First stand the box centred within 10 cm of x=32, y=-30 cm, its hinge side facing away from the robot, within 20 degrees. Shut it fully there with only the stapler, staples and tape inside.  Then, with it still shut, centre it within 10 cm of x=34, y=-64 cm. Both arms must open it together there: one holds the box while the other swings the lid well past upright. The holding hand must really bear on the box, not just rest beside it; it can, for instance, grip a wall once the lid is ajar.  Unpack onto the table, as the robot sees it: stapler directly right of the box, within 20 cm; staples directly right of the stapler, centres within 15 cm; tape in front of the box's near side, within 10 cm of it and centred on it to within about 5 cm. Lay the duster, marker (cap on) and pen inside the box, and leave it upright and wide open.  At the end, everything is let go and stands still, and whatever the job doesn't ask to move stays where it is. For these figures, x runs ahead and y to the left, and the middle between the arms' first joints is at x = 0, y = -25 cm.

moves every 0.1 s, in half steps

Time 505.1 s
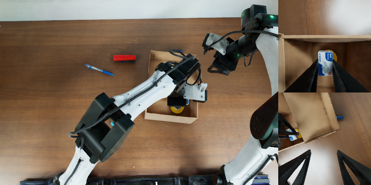C569 R569661339470594514545501590066 L544683311538593499491503400030

L487560480491500511490
L486560482491500511490
L487552483491500511490
L492530490496500507490
L497510498
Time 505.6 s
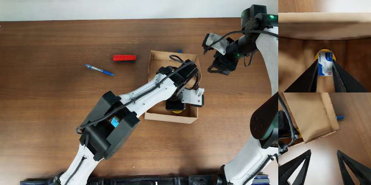C569 R569661339470594514545501590066 L542691308533594495491498400030

hold
hold
hold
hold
L501496503500500500514
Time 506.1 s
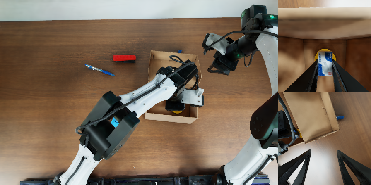C569 R569661339470594514545501590066 L542691308533594495491498400030

L502496501500500500512
L502496501500500500508
L502498501
L504470505502500497500
L508442510504500493500
